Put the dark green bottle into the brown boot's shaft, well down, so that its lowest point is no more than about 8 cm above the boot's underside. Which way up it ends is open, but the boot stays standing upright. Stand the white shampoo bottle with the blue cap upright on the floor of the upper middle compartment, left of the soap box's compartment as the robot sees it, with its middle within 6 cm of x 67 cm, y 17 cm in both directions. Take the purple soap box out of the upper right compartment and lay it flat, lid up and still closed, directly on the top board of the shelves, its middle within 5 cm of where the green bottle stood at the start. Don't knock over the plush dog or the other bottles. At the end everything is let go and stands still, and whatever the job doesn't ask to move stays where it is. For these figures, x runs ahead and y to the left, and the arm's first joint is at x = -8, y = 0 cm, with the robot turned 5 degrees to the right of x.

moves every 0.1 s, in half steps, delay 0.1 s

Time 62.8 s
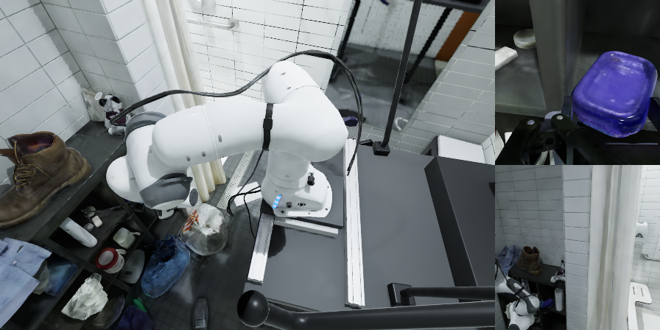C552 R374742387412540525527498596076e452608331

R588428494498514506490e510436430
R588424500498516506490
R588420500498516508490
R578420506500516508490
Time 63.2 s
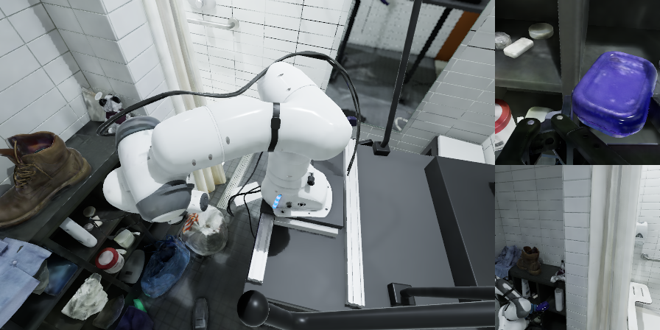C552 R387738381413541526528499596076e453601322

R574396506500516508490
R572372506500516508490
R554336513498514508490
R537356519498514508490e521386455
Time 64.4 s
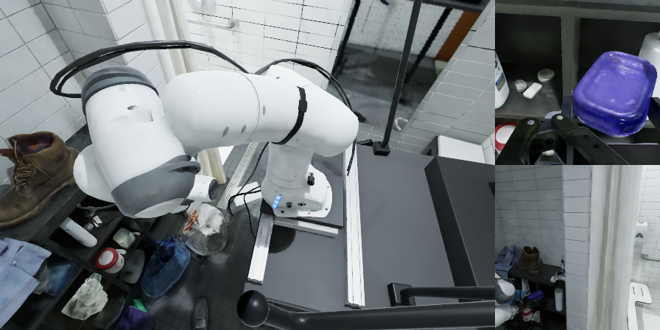C552 R399698377413538532533498594076e463564308

R513320524496510504490
R515354520496510504490
R515348520494512504490
R515342522496512502490
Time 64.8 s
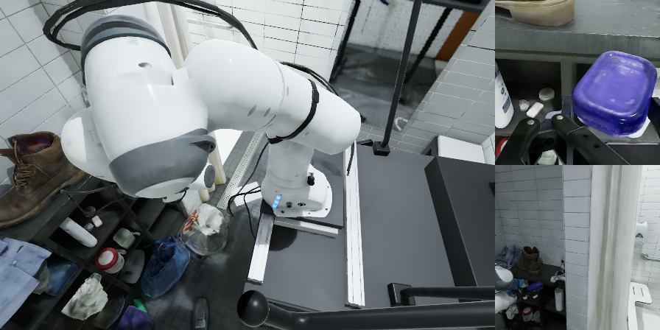C552 R399678377413538533534498594076e472547308

R485344534496510504490
R459350543494512504490
R439392552494512504490
R427430558494510504490
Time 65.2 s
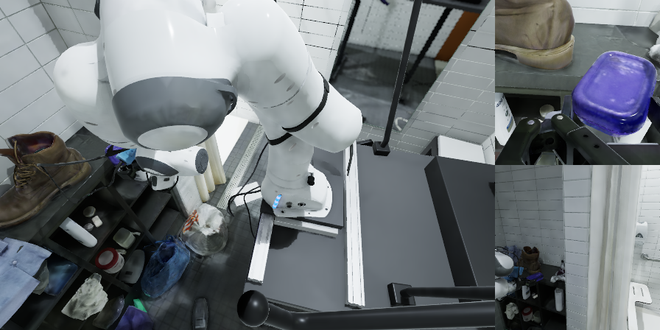C552 R395662379414538533535497594076e478534313

R429460556496510504490
R422482560498508502490
R416494562498508502490e453528531
R417500558498508502490e451532529
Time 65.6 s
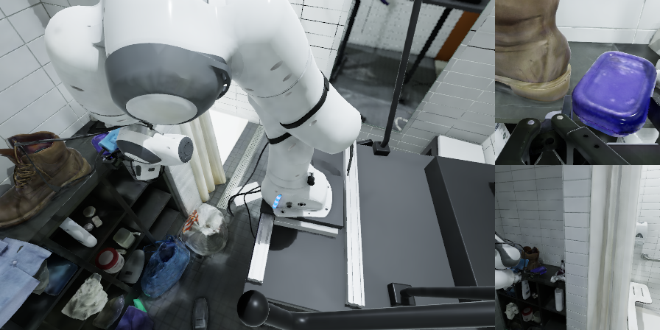C552 R385657383414538534536499593076e477532319

R423510556498508502490
R435514554498508502490
R445516547498508502490
R453516541498506502490
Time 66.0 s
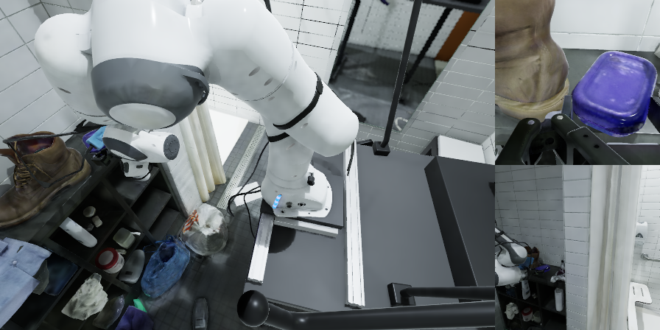C552 R375659387414538534536498593076e471536321

R465510537496506502490
R475510533494508502490
R483508530494508504490
R487508528494508504490e484512518
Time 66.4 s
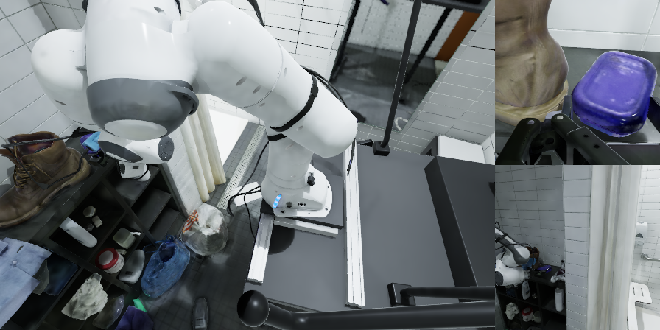C552 R371663389414538534536497593076e467541322

R489508528494508504490e484510518
R491506530494508506490
R489504534496508506490
R489496532496508506490
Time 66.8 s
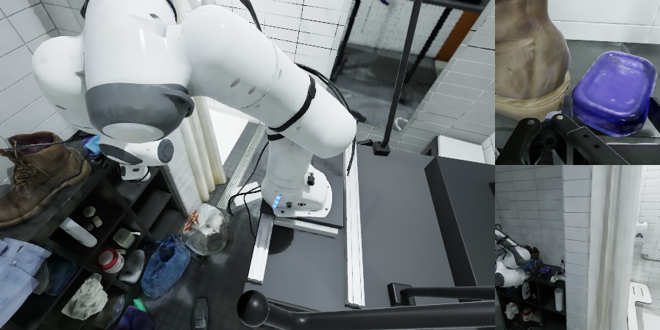C552 R370667389415540534536497593076e466543322

R489490530496508508490
R491486528496508508490
R491484528496508508490
R493482530496508508490
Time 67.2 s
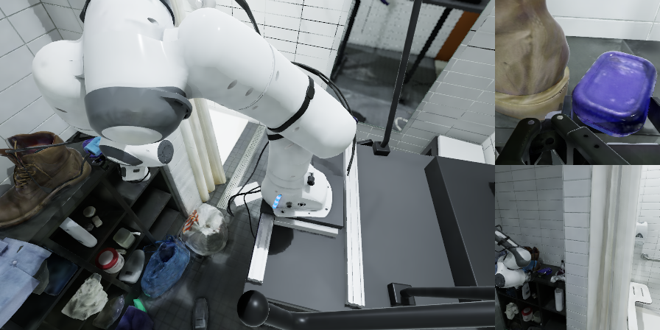C552 R370668389415540534536497593076e465544323

R493482530496508508490
R493484528496508508490
R497486520498506506490
R498490512498504504490
R500494502
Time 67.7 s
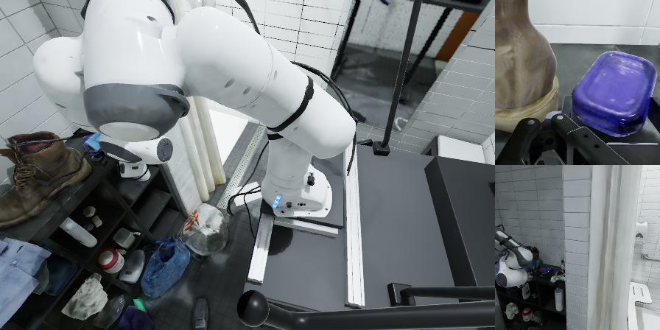C552 R369666392415538536539499592076e464544324

R500496498
R502498496
R502498496
R502498496
R502498496
R502498498
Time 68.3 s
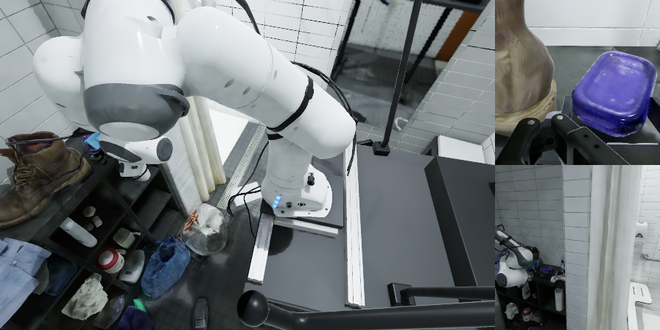C552 R369666393415537536539500592076e464544324

hold
hold
R504500500
R504502500
R504502500
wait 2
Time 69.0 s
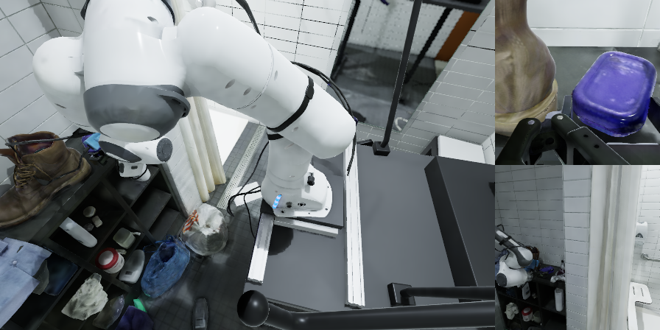C552 R369666393415537536539500592076e464544324

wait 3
R500512500
R502522500
R502528500
R500532498
R498534496
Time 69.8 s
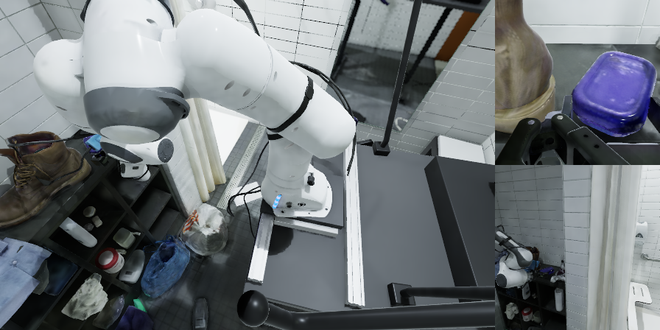C552 R370667393415538537539500592076e464545323

R496534496
R492528498
R490528498
R488528498
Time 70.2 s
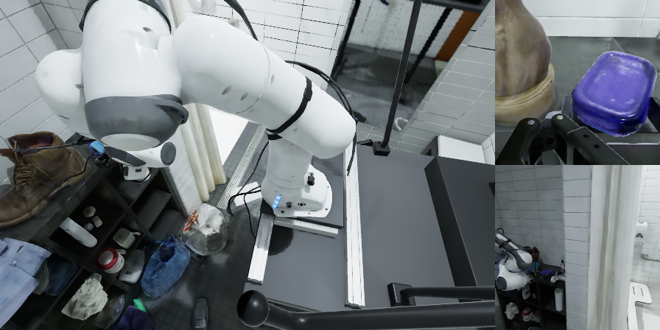C552 R371670393415538536539500592076e463547322

R488526498
R488524498
R488520500
R488516500
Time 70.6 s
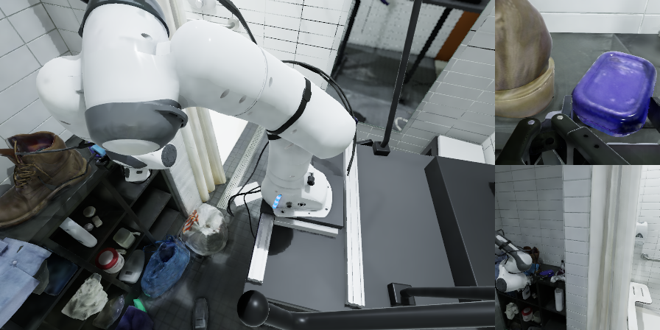C552 R371672392415538536539499592076e462549322

R488514500
R488512500
R490512502
R492510504
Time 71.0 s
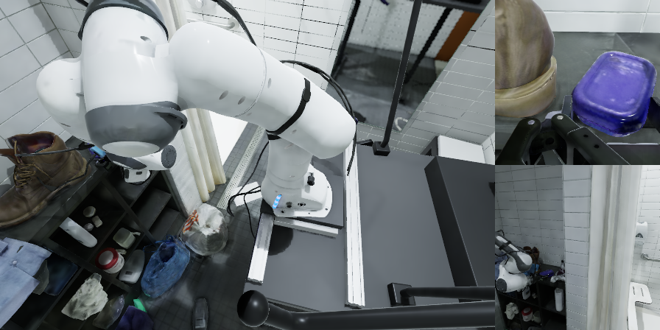C552 R370673392415537536539500592076e462549322

R496506506
R500506502
R504506500
R506506498
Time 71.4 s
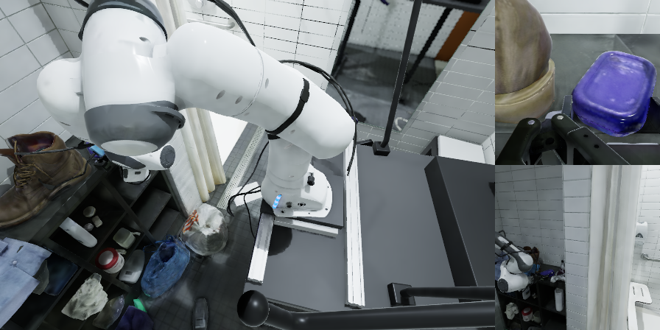C552 R369673393414537536539501592076e461550323

R506506498
R506506498502500498514
R506506498502500498512
R506506498502500498512
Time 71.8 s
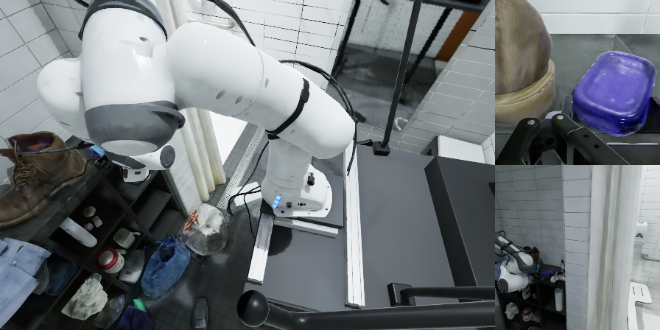C552 R369673393414537536539501592079e461550323

R504502498502500498506
R512478498
R518458494
R534432487500502500500
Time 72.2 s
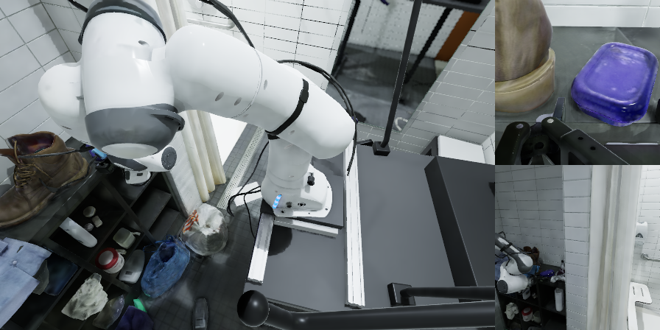C552 R370675392415538536539500592088e461550323

R548410481500504500500
R559382472500512500500
R569366468498518500500
R565374468496518500500
